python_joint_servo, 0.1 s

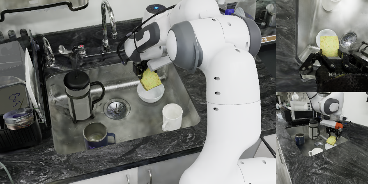R joints -8 40 7 -102 -5 147 -16, 680 -9 -24, 9 3 -100, -26 96 1, 66. Camera -284 312 1001, 64 -19 -75, -27 -96 1
arm.servo_j([-0.138, 0.691, 0.123, -1.783, -0.082, 2.558, -0.271])
arm.gripper.move(0.066)

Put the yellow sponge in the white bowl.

arm.servo_j([-0.118, 0.795, 0.096, -1.748, -0.090, 2.657, -0.236])
arm.gripper.move(0.027)
